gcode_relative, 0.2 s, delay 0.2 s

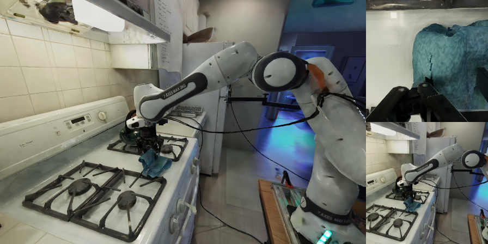R 689 -21 47, -5 -1 -100, -100 -4 5, 51. Camera 358 522 451, 29 -90 -33, -95 -32 4

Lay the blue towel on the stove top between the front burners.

G91 G1 X3.7 Y0.0 Z-4.3 A0.0 B0.0 C0.0 S12.2
